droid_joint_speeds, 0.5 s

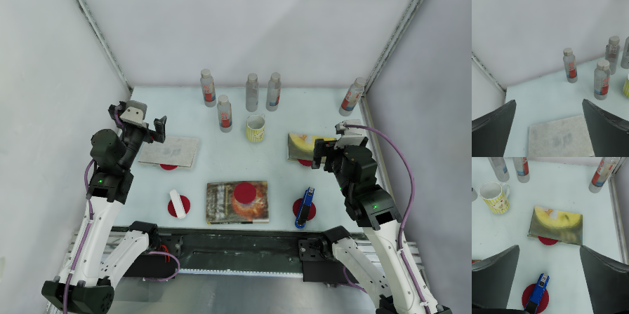R joints 19 37 52 -36 16 3, 239 -267 291, 95 4 -32, 6 -100 5, 80. L joints -7 44 49 -4 5 14, 307 270 363, 98 -19 4, -18 -96 -23, 87. Camera -175 -24 950, 50 5 -86, 4 -100 -3

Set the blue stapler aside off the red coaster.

[0.46, 0.05, -0.07, -0.43, 0.39, 0.59, 0.13, 0.00, 0.00, 0.00, 0.00, 0.00, 0.00, 0.00]
